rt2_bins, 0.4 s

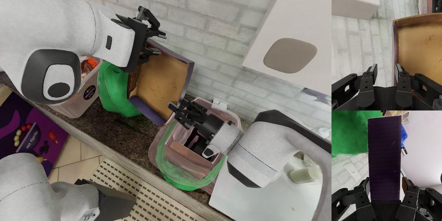R 434 95 363, 19 98 3, -86 15 49, 55. L 480 191 528, 80 -25 -54, -53 11 -84, 34. Camera 158 -13 793, 46 25 -85, 49 -87 1

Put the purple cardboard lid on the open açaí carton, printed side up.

0 128 125 126 123 101 128 209 104 139 153 127 131 130 76
